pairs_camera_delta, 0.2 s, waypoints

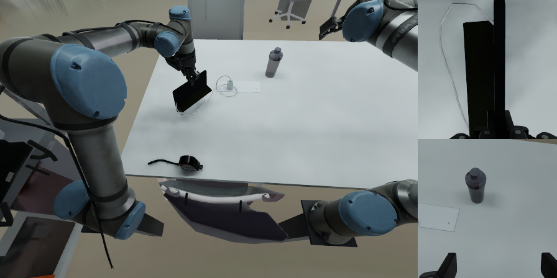R 471 -394 665, 1 -4 100, 100 -9 -1, 88. L -92 -287 883, 3 54 84, -72 -57 39, 11. Camera 760, -2 -54 -84

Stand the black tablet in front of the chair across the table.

R: position x=+0 y=+0 z=+0 rotation rx=-0.1 ry=+0.0 rz=+0.0 | L: position x=+22 y=-59 z=+39 rotation rx=+6.7 ry=+3.9 rz=+6.7 grip=-11
